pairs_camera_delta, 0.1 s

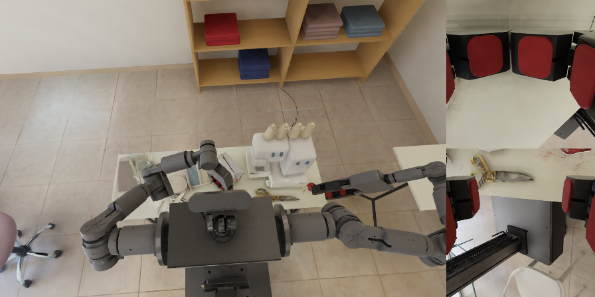R 491 223 1168, -65 33 68, 76 32 57, 106. L 2 229 1327, 15 54 83, 65 58 -50, 0. Camera 1280, -2 -46 -89

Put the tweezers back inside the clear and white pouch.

R: position x=+0 y=-3 z=-1 rotation rx=+0.3 ry=+0.2 rz=+0.2 | L: position x=-9 y=+9 z=-4 rotation rx=+0.0 ry=-0.9 rz=-1.6
